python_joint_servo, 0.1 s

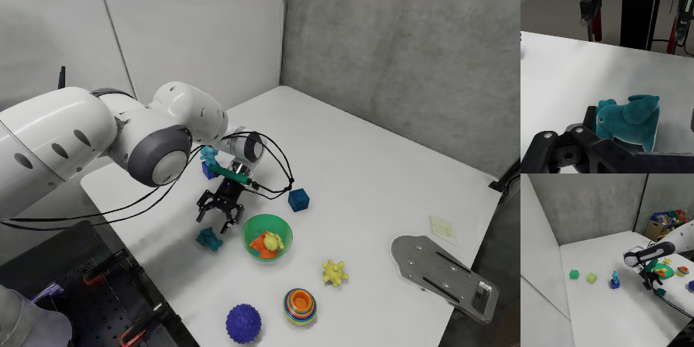R joints 2 79 11 -58 -16 70 1, 445 37 56, -88 -25 -41, -27 96 0, 88. Camera 195 -399 750, 53 49 -69, 69 -72 2
arm.servo_j([0.042, 1.373, 0.187, -1.011, -0.277, 1.216, 0.011])
arm.gripper.move(0.088)

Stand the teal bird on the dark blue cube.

arm.servo_j([-0.056, 1.161, 0.258, -1.302, -0.273, 1.406, -0.131])
